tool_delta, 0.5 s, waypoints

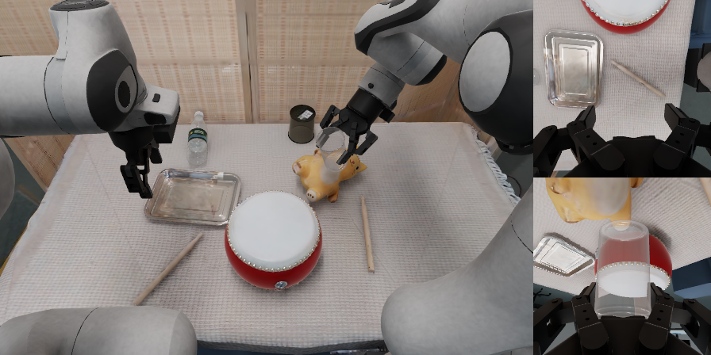R 147 575 579, -57 71 -41, 64 7 -76, 60. L -237 499 435, 0 100 -1, 1 -1 -100, 85. Camera 804, -1 76 65, 100 2 0

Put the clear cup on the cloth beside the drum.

R502575536510474512501
